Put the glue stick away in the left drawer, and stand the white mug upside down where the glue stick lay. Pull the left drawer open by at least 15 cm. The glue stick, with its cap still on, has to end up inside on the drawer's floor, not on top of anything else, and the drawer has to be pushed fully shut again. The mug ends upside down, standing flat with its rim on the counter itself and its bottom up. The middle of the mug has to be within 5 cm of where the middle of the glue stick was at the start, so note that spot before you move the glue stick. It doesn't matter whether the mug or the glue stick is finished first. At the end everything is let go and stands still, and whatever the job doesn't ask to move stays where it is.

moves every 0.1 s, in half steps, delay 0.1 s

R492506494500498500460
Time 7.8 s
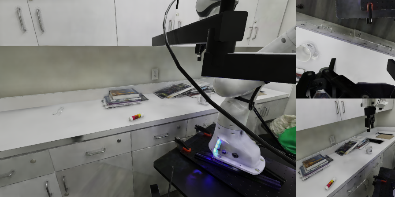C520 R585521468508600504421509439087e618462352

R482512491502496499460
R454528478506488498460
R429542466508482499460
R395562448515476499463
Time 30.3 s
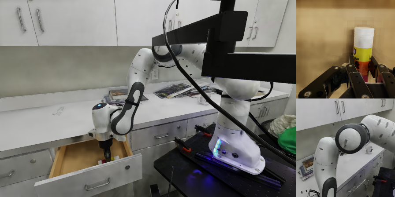C520 R443655404502600501538500407029e522506418

R492504494
R494504494
R494504494
R494504494
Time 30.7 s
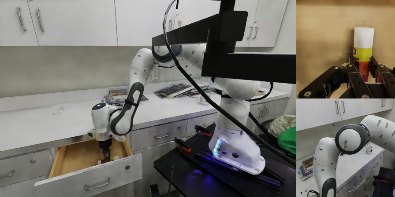C520 R442655404502600501538500407029e522507417

R496504495
R499504496
R502504495
R505504496
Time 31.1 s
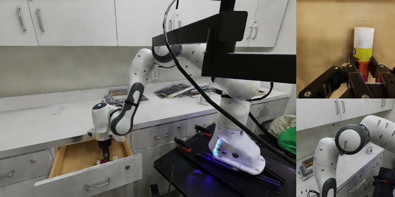C520 R441655404500600501537501407029e522507417

R505504496
R505504496
R505504496
R505504496499500498515
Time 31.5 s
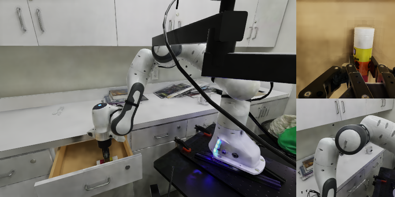C520 R441655404499600500537501407029e522507417

R505502496499500498515
R506502498499500498515
R504500499499500498508
R500500500
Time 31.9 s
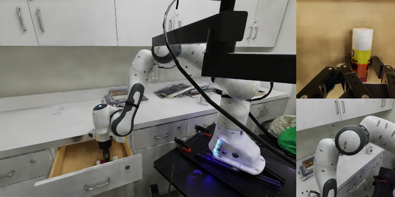C520 R442656403500600500537500407044e522507417

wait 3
R500490500
R500482500
R500448500
R500414500
R502366499500500500460
R511328500501500497460
R525314487505500496460
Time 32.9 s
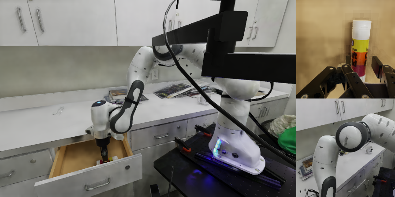C520 R438646402497600500537501407031e524501417

R537316474509500497469
R549348434519500500480
R559380403526502501490
R564418369537502504500
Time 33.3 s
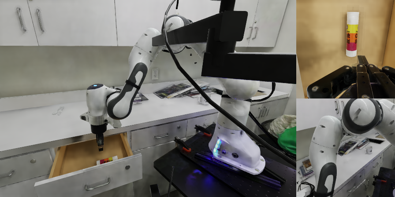C520 R438627396494600503537505407001e529488412

R561442355545502507500
R555464355549502512500
R547476362550502514500
R536500387545504514500
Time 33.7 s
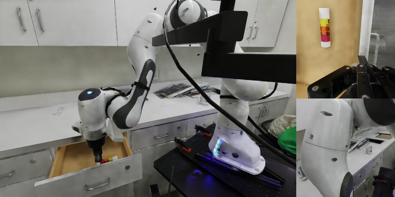C520 R446622366489596524537527411000e530480390

R526522410541504513500
R507558449532504512500
R491594475524504508500
R480622505517504505500
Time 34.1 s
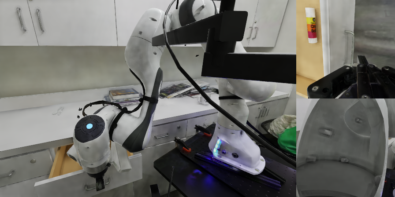C520 R452629352483590539535543416000e527485375

R473638525511504502500
R465618540507502502500
R459594546
R449554560
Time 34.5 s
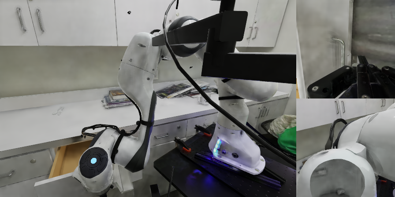C520 R451650356484589543534546418000e520497372

R443522573
R438500594
R437488609
R431482635
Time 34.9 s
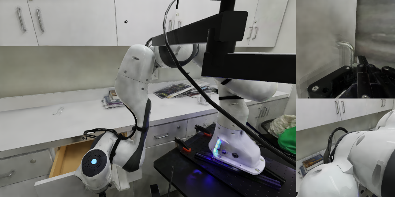C520 R446655365483589542533545417000e517503375

R424478656
R419478667
R420478669506498500500
R422478663506498500500
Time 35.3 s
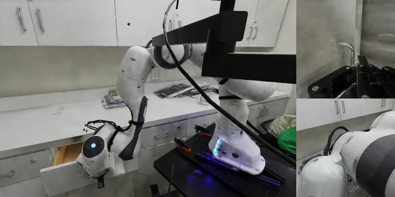C520 R438655384483589542532545417000e516505383

R424478656
R432478639
R437478622
R447480597
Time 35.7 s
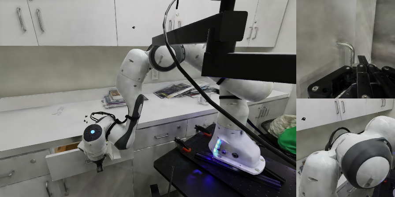C520 R431655404483589543532546417000e515509392

R455480577
R461482558
R466482548
R473482537
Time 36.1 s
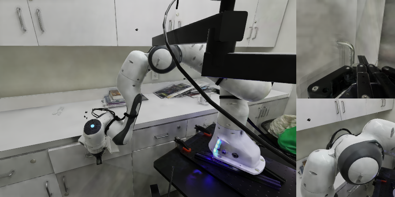C520 R427655412483588544532547418000e515511396

R475482532
R480482526
R481482524
R482482521
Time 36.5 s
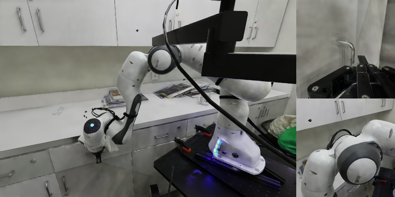C520 R426655413482588544533547418000e514512397

R482482521
R482482521
R482482521
R484482521
R487482517
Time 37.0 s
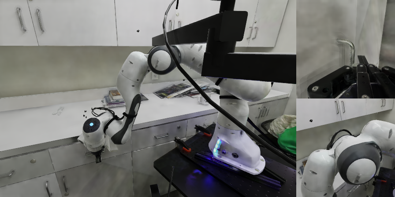C520 R425654414483589543533546418000e514512397

R490486514
R490486514
R490486514
R490486514
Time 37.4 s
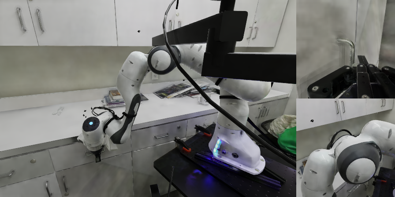C520 R425654414483589543533546418000e515511397

R490486514
R490486514
R490486514
R490486514
R490486514
R490486514
R493480509
R496476501
R507458489
R518440474
R544406469501500497500
R573376466502502495500
R607350479503504490500
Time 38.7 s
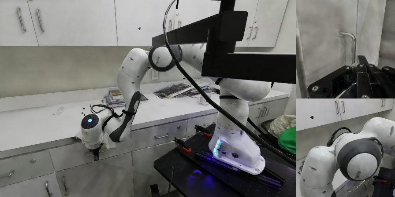C520 R424648413481589542533546418000e516507397

R637340485501506485500
R659336501498506482500
R673332515497506480500
R679336526497504480500
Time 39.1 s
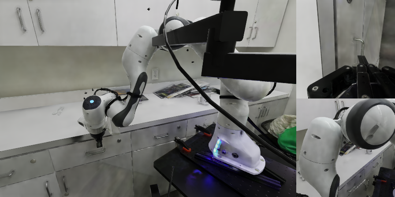C520 R435623414486589543532545417000e529485397

R682342529497504480500
R686356534497504480500
R687368538497504480500
R693388546496506478540
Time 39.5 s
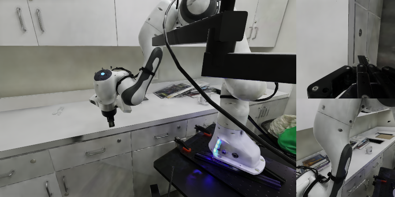C520 R453600423493591541533541415000e547466398

R696402556496506478540
R697424566496506478540
R697440572496506478533
R698460579496506476523
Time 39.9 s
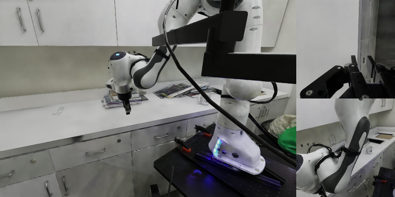C520 R476587436503592539534536413032e566456396

R696472586496506476514
R693482589494506477500
R691488589494508477500
R689492590494508477500
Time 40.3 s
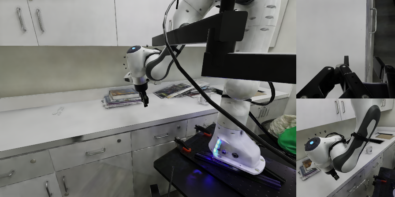C520 R501582455515592537535530411046e579452394

R684494588492508477500
R683496590492508477500
R681496593493506475500
R678498594495506474500
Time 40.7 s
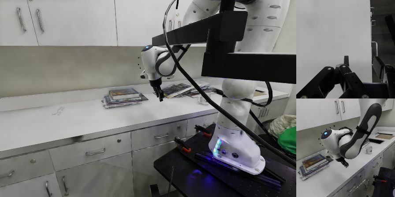C520 R526581473526591531533522408046e585451394

R671500594495506474500
R664504592495506474500
R659506596495506474500
R652512601494506472500
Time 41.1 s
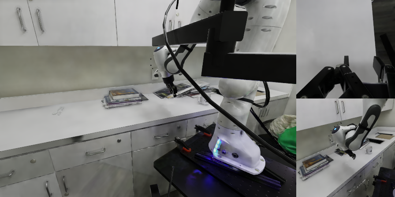C520 R552580489537589528531516406046e587452398

R649516604493506473500
R646522605492506471500
R644524606492506471500
R642526607491506469500
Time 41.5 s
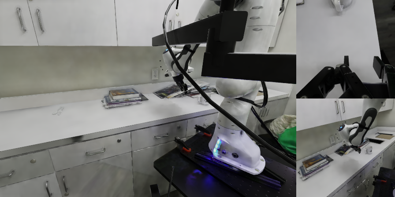C520 R575581506547585523528510405046e586454407

R640526607491506469500
R621526595493506473500
R603524582493504475500
R569520558495502480500
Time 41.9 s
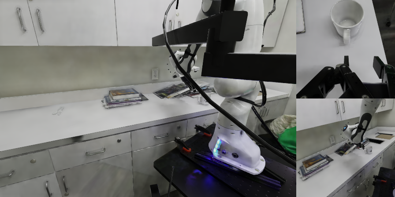C520 R595583521557580518525504403046e582458418

R546516539495500485500
R521510518496500489500
R508506504497500491500
R501506496497500492500
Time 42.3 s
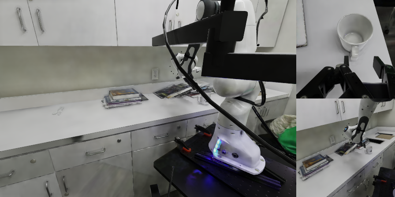C520 R601585527560578516525501403046e580461424

R499506490498500494500
R498506488
R497506486
R496504489
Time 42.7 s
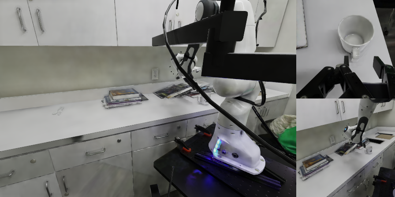C520 R602585527561578515524500403046e580461425

R495504491
R495502493
R498502494
R500500494
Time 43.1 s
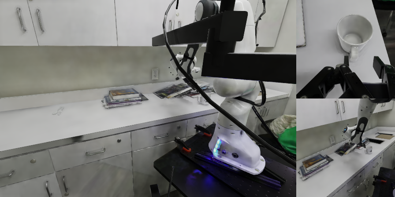C520 R601585527562577515525499403046e579462425

R501500496
hold
hold
hold
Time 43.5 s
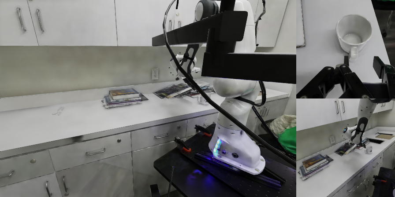C520 R601585526563577515525499403046e579462425

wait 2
R502504499
R505512502
R511528507500502500500
R517546513
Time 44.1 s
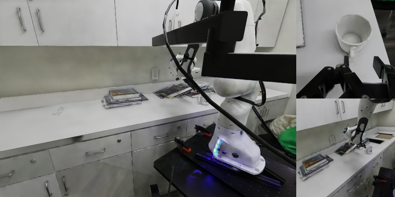C520 R602586526563576515524499403046e579462426

R526564520501504502500
R533578527
R536578530
R535572534
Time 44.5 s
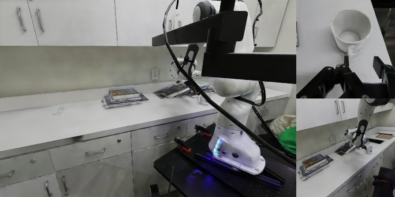C520 R605594525563577513522499402046e578465430

R531558534
R527546533
R520532531
R514522529
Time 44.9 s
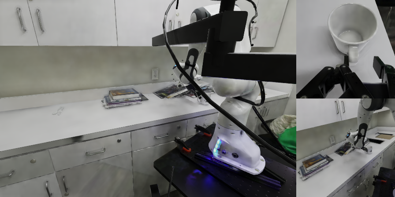C520 R608601526563577513522498402046e577468434

R511516526
R509512525
R508510523
R508510523
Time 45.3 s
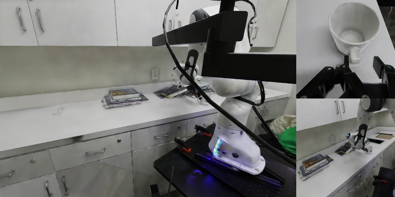C520 R608602527563576513522498402046e577469435

R508510523
R509510518
R507508513
R503506508
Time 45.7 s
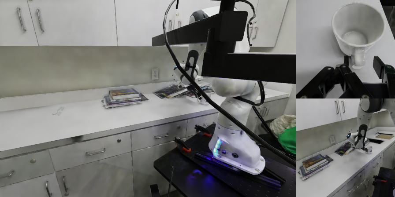C520 R609603529562577514522500402046e576470436

hold
hold
hold
R499496498
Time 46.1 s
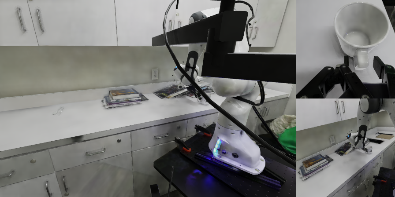C520 R610603530563577514522500403046e576471437

R499496496
R499496496
R499496496
R499496496
R499496496
R499496496
R499496496500500500460
R499496496500500500460
R499496496500500500460
R499498496500500500468
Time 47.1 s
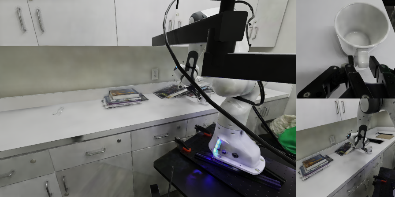C520 R610603530562577514522500403023e576470437

R499498496500500500478
R499500496500500500483
R498494494500500500483
R498488494500500500483
R483474483
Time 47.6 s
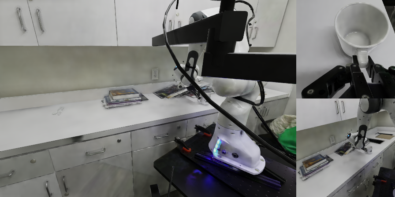C520 R609603530562577514522500403018e576470437

R469460473499500503490
R440448449498500507490
R414440426497500510490
R388438406492498520490
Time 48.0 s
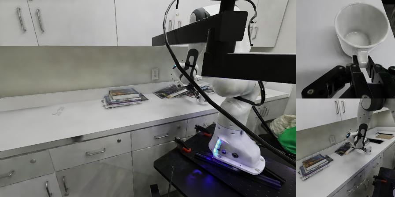C520 R602599526560578516525501403018e577466431

R371440393490498527490
R359440389486496539490
R357438389484494544490
R351438391482492551490
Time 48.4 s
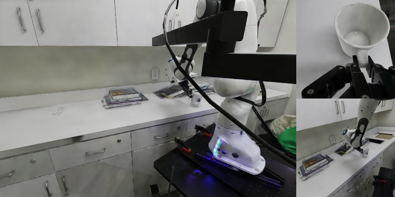C520 R580593512545588513528500404018e580459419

R346438395481492555490
R342444401480490558490
R340448408481488560490
R336458416480488562490
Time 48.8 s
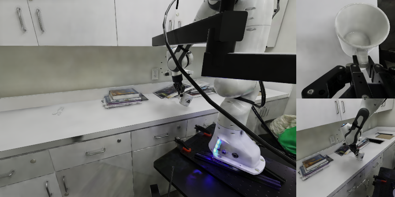C520 R556586496519598504533498406018e585454407

R332466422478488563490
R329474429478488563490
R326480434478488563490
R323486438476488564490
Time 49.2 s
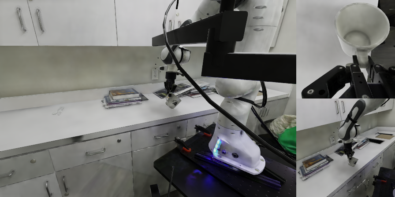C520 R534582484491599493539497408018e586452401

R322492440476488564490
R326502445474488558490
R326512453474490554490
R332520462475490549490
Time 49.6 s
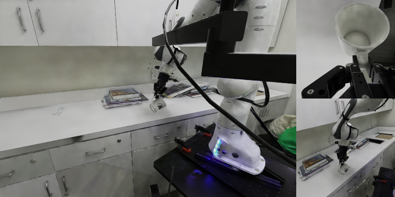C520 R507582470459589478547499411018e581453404

R339526470476490547490
R362532481479492537490
R385536492482494532490
R414534503486498522490
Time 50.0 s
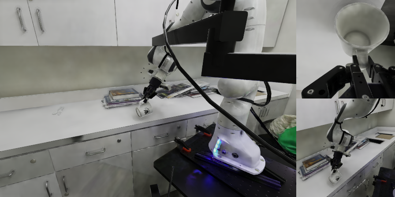C520 R490586464447578468551500414018e574456410

R438532511489500517490
R455520516492502513490
R466510516493502511490
R471504514495502510490
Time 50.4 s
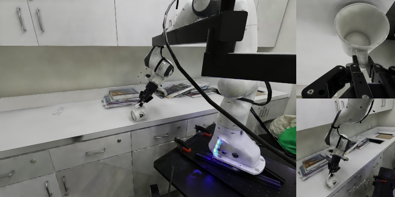C520 R484591463443574465552500415018e568460415

R475504513496502508490
R477504512496504508490
R477504512496504506490
R477504512496504506490
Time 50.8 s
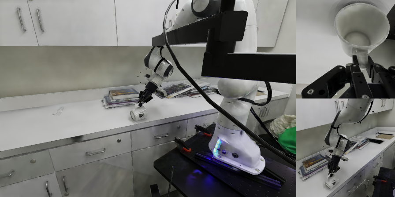C520 R484591463443574465553500415018e567460416

R479504512496504506490
R481502511496502506490
R486502509
R494502506
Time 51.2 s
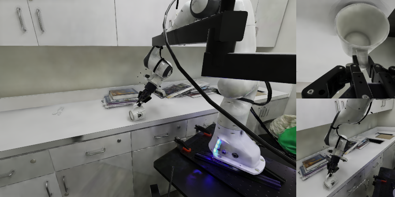C520 R481591464441572464551500414018e567461417

hold
hold
R504502499
R504502499
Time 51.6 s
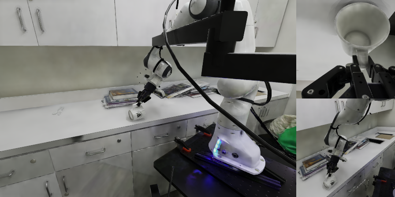C520 R480591465440571464552500414018e566462418

R504502499
R504502499
R504502499
R504502499
R504502499
R504502499
R504502499500500500515
R504502499500500500515
R504502499500500500515
R503500497500502500506
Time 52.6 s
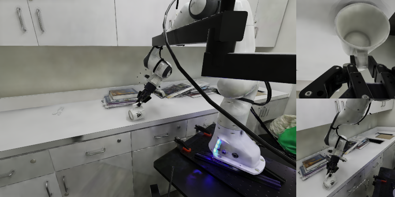C520 R481592465440571464552500414033e566462418

R499496498502502495500
R499496498507502489500
R497496499515500476500
R499496496523500462500
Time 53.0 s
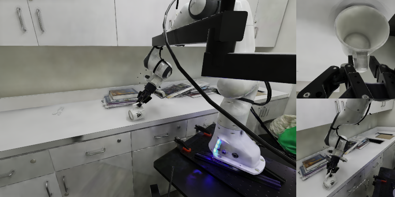C520 R481593465442573465552500414033e566462417

R495490493531502444500
R491484493541502435500
R491484493548504426500
R492484496552506424500
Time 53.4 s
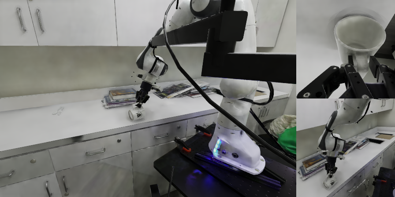C520 R481594464469592477554497416033e563460412

R495484504555506421500
R494484513559508420500
R491486516560508417500
R485490522560508417500
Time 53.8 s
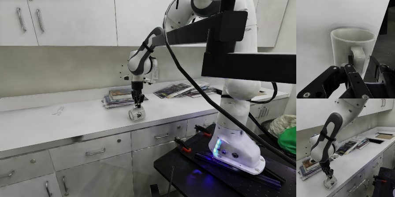C520 R483593461505600499554496416033e559461406

R480494528559506420500
R476498534560506424500
R474498535555504434500
R472498535551504441500
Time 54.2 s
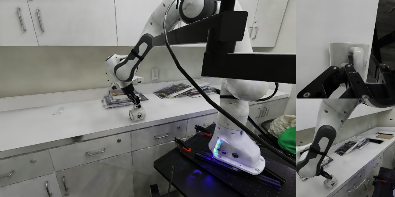C520 R484592460544587521553494415033e545468402

R472494533542502457500
R472488533534502471500
R475484530526502484500
R480484526521502493500
